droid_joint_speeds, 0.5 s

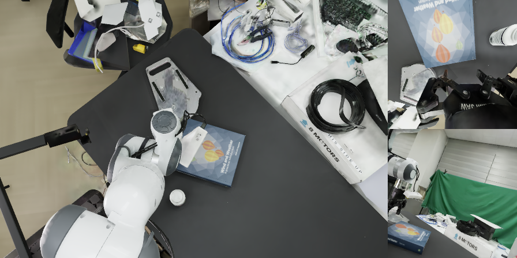R joints 4 24 20 -131 -18 155 -73, 480 232 106, 3 1 -100, -94 -35 -3, 89. Camera 352 -33 1354, 18 21 -96, 76 -65 0

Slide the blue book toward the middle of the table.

[0.07, 0.16, 0.00, 0.23, -0.07, -0.10, -0.07, 0.00]
